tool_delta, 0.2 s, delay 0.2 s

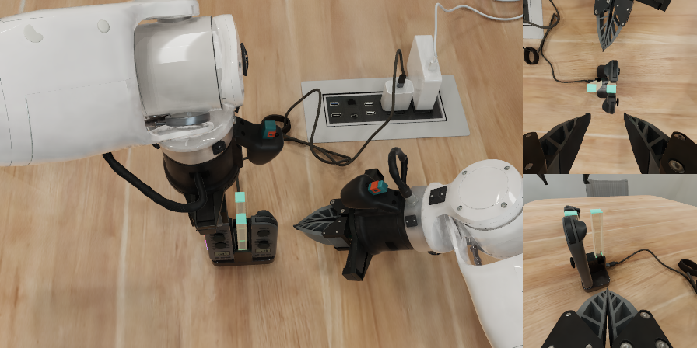R 59 755 386, -79 57 22, 26 -1 97, 0. L -59 650 368, 5 100 5, 9 4 -99, 42. Camera 801, 0 85 53, 100 0 0

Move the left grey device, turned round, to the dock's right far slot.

R497499505501499500500 L507502502495494504501
